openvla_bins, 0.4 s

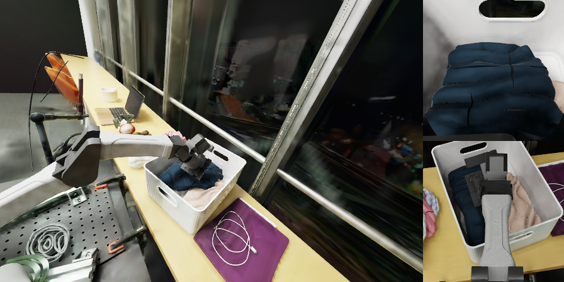R -79 163 705, 20 39 90, 82 43 -37, 57. Camera 566, 21 -85 -49

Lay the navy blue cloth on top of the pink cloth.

128 128 128 128 128 126 0
